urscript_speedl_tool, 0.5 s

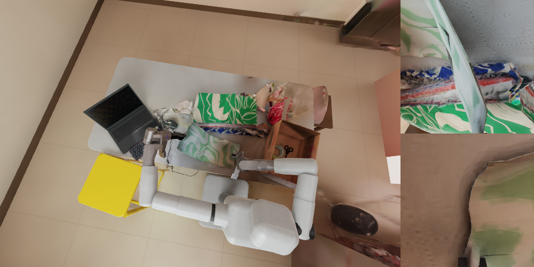R 275 1230 176, 5 94 34, -95 -6 31, 9. L -113 1041 285, 60 77 24, -74 40 54, 9. Camera 1251, 0 96 28, 100 0 0

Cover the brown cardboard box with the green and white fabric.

speedl(in_tool([-0.003, -0.001, -0.013, 0.00, 0.00, 0.00]), a=5) # right
rq_move(255) # right
speedl(in_tool([0.000, 0.000, 0.000, 0.00, 0.00, 0.00]), a=5) # left
rq_move(255) # left
